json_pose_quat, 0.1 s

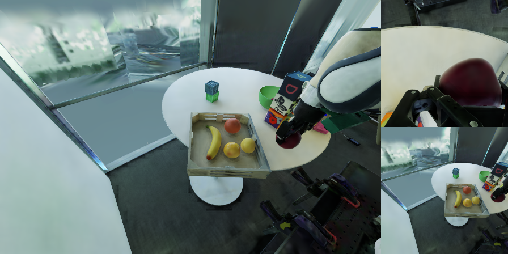R 395 -49 81, -1 6 -100, 22 97 6, 74. Camera 315 438 493, 58 -39 -72, -55 -83 0
{"arm": {"position": [0.395, -0.049, 0.081], "rotation": [0.006, -0.109, -0.994, -0.029], "gripper": 0.074}}

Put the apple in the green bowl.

{"arm": {"position": [0.394, -0.060, 0.169], "rotation": [0.000, -0.042, -0.999, 0.002], "gripper": 0.050}}
